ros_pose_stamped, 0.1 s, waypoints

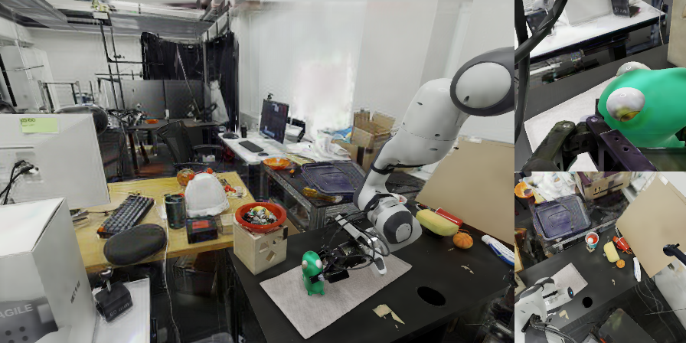R 596 94 73, 46 79 -40, 81 -56 -18, 57. Camera 245 601 618, 72 -61 -35, -64 -77 1
pose: {position: {x: 0.5962, y: 0.0938, z: 0.0726}, orientation: {x: -0.763, y: -0.343, z: -0.446, w: 0.317}}
gripper: {position: 0.0574}

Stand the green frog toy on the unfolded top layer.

pose: {position: {x: 0.5951, y: 0.0960, z: 0.0614}, orientation: {x: -0.772, y: -0.331, z: -0.443, w: 0.312}}
gripper: {position: 0.0174}
